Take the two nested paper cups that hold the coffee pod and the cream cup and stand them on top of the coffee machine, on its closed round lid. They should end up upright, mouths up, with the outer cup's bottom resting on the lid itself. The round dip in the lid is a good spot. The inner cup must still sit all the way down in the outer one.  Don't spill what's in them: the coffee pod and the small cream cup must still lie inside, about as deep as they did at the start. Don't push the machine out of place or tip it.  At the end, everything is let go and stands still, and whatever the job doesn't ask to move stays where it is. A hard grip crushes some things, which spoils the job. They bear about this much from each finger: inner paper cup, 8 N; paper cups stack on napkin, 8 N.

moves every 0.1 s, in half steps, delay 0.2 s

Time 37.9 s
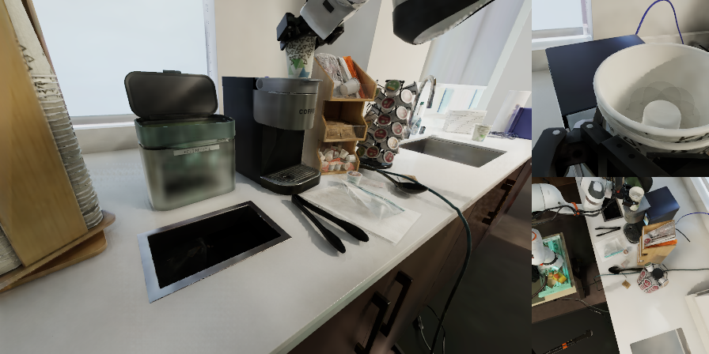C524 R518483416472537589595498531081e621435289

R499524486500494504500
R501528482500494504500
R501524482499494502500
R500518484
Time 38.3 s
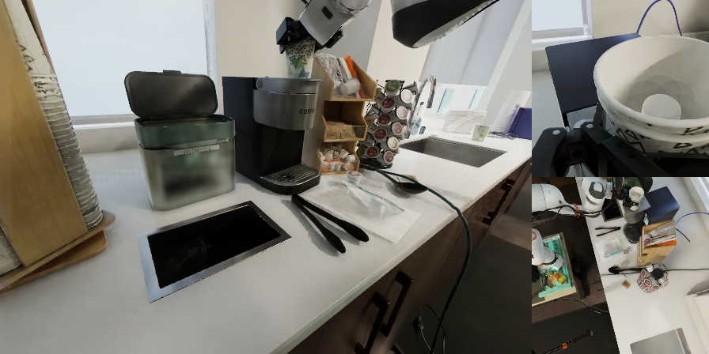C524 R517485416471536589595499531081e620435289

R499514486
R499510486
R499510486
R499510486
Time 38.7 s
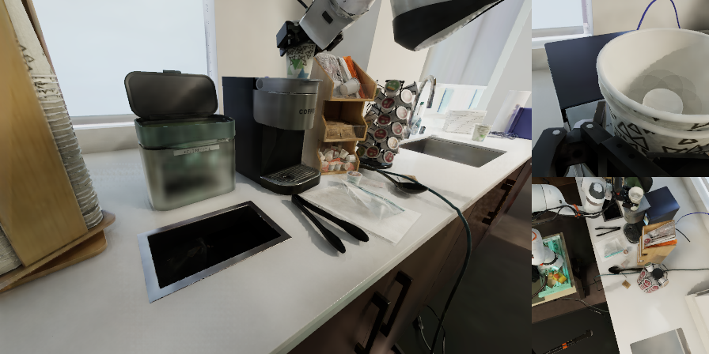C524 R518487416471536589595499531081e620435289

R500508488
R503504490
R504500493
R503496495
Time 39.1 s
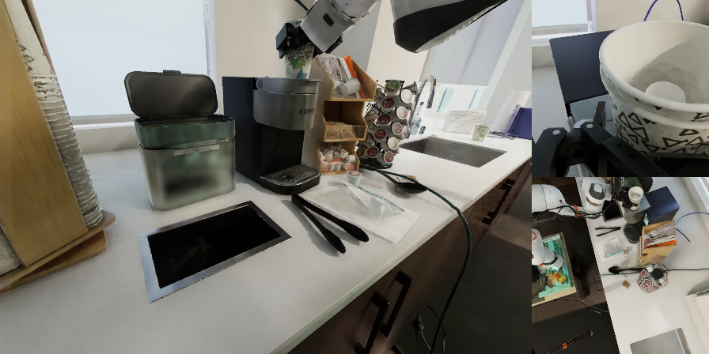C524 R517488415469537588594499533081e620435289

R503494495
R502494497
R502496497
hold
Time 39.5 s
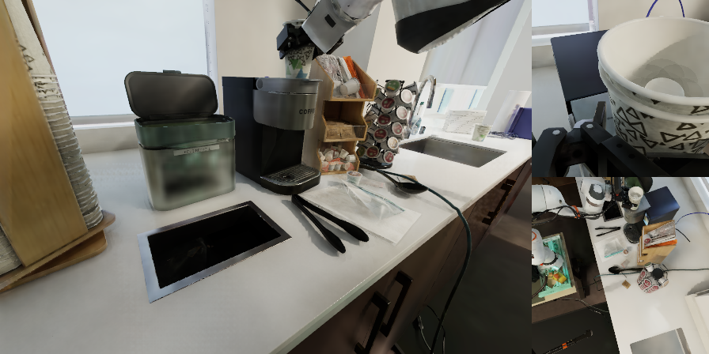C524 R517488414469537588594500534081e621435289

hold
hold
hold
hold
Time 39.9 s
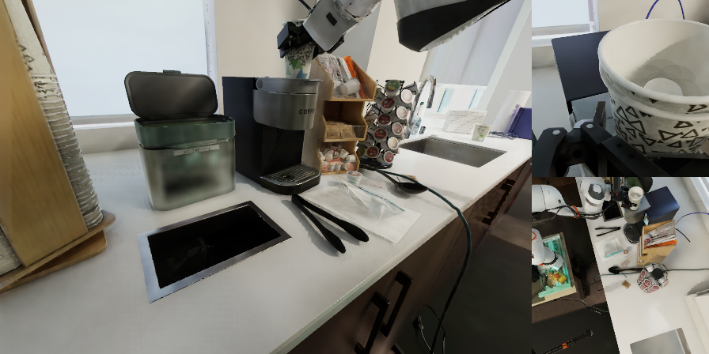C524 R517488414469536588594500534081e621435288

hold
R504508498502502501507
R507516492502502501507
R510518483500502500505
R512514475
R517506463
R521500457
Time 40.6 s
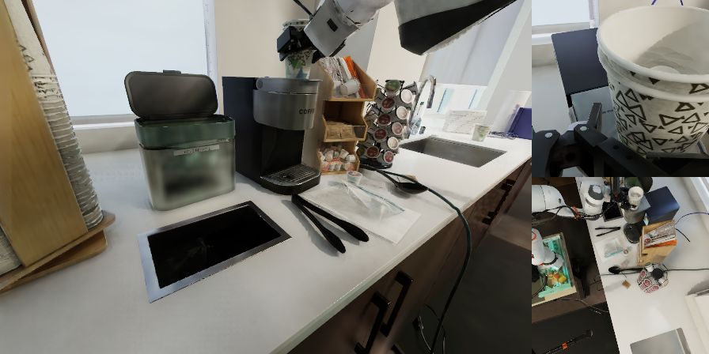C524 R518490412468536587594500534088e621435288

R529492438
R535486423
R543466407
R548448394
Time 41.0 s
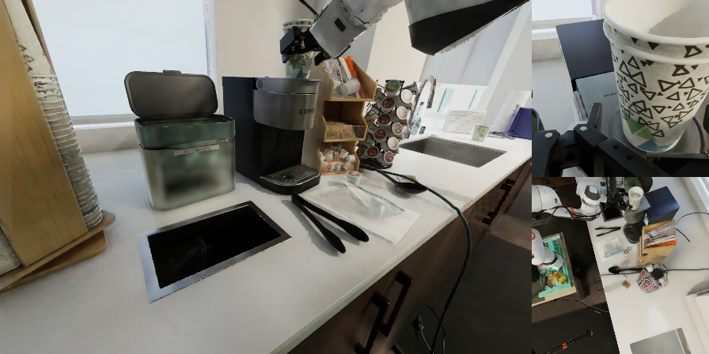C524 R519491406467537587594501535088e624434284

R547436400
R546432409502506497500
R538454439501504494500
R527480465501504494500
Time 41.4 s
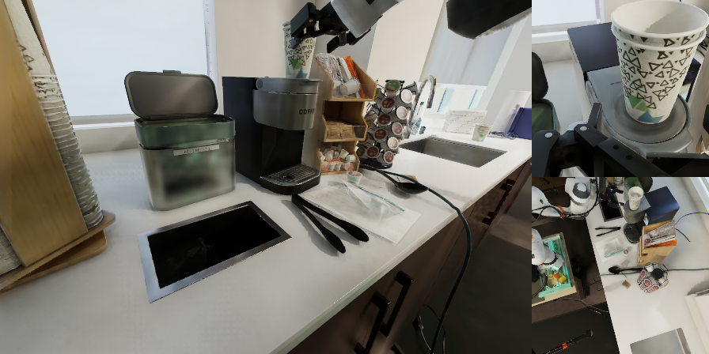C524 R523484393466536587594503535088e632433273

R518500485500504493500
R508510498500504493500
R503510502497504494500
R501506503499504495500
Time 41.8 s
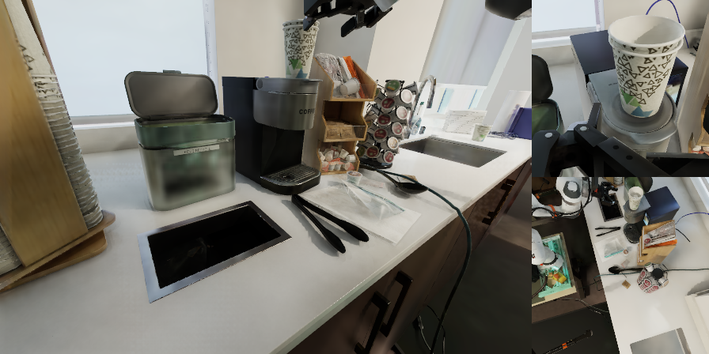C524 R527478387466534588594503535088e638433266

R499502502499502495500
hold
hold
R500500504
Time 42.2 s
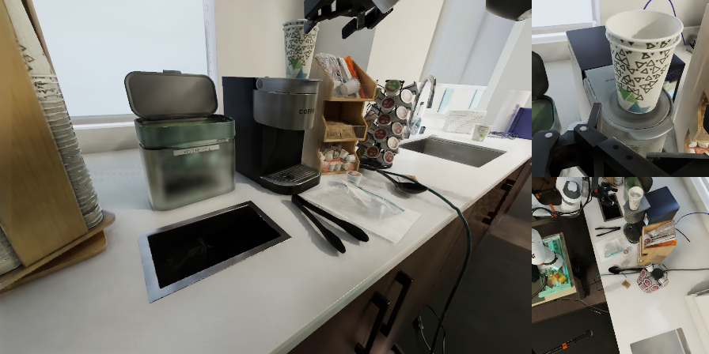C524 R528479386468536588594501534088e638433265

R500500504
R500500504
R498500503
R496500502
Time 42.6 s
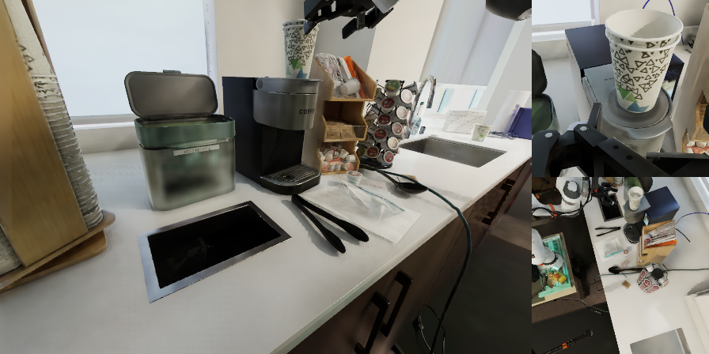C524 R528479387469536588594500533088e638433265

R495500501
R495498501
R495498501
R496498502
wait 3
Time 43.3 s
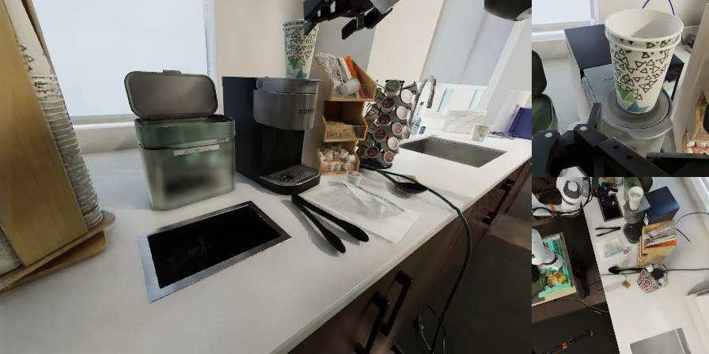C524 R528480387469536588594500533088e638433266

hold
hold
hold
hold
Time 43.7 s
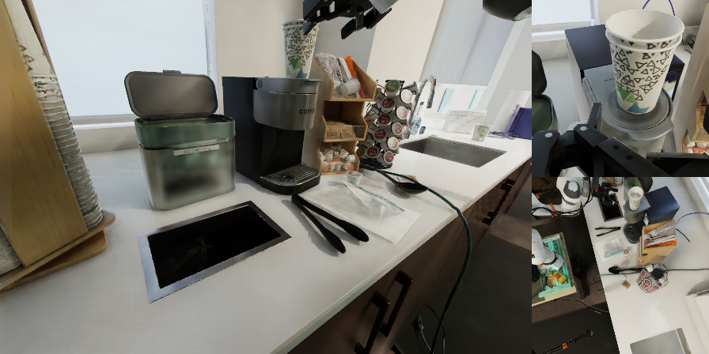C524 R527480387469536588594500533088e638433266

hold
hold
hold
hold
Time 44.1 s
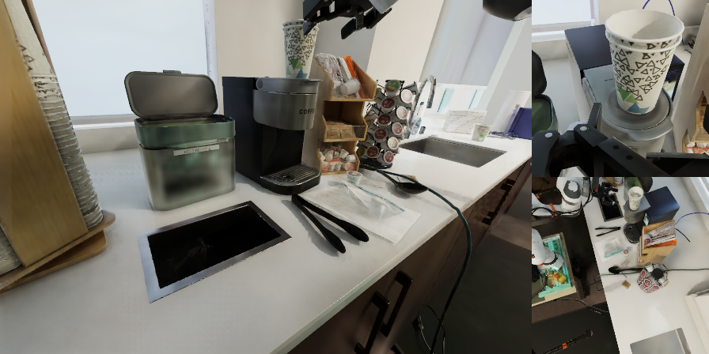C524 R527480387469536588594500533088e638433266

hold
hold
hold
hold
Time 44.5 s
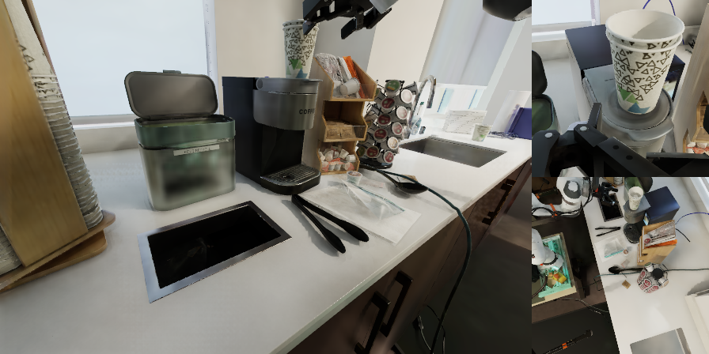C524 R527480387469536588594500534088e638433266

done
